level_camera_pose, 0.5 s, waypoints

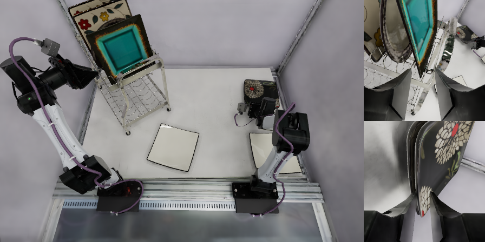R 434 922 612, 8 59 80, 5 -81 59, 20. L -324 517 493, 64 11 76, 76 -20 -62, 38. Camera 969, -1 87 49, 100 1 0
R609731403508559580505419559020 L419629373564511576576480438038

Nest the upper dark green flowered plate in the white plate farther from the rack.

R609732405509560580507420559019
